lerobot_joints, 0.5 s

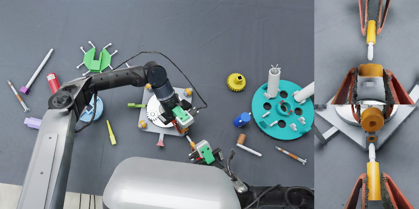R joints -17 133 -36 -103 -69 63, 281 -100 41, 61 47 -63, 61 -80 -1, 13. L joints -19 170 -104 -23 70 82, 349 -45 63, -53 -47 -70, -66 75 1, 27. Camera 159 23 1027, 26 3 -96, 10 -99 0
{"right_j1.pos": -16.7, "right_j2.pos": 133.0, "right_j3.pos": -36.0, "right_j4.pos": -103.5, "right_j5.pos": -69.2, "right_j6.pos": 63.4, "right_grip.pos": 16, "left_j1.pos": -19.1, "left_j2.pos": 170.3, "left_j3.pos": -103.5, "left_j4.pos": -23.2, "left_j5.pos": 69.5, "left_j6.pos": 81.5, "left_grip.pos": 33}

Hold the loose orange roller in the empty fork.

{"right_j1.pos": -16.7, "right_j2.pos": 133.0, "right_j3.pos": -36.0, "right_j4.pos": -103.5, "right_j5.pos": -69.2, "right_j6.pos": 63.4, "right_grip.pos": 0, "left_j1.pos": -18.6, "left_j2.pos": 170.4, "left_j3.pos": -104.9, "left_j4.pos": -23.2, "left_j5.pos": 69.7, "left_j6.pos": 82.6, "left_grip.pos": 17}
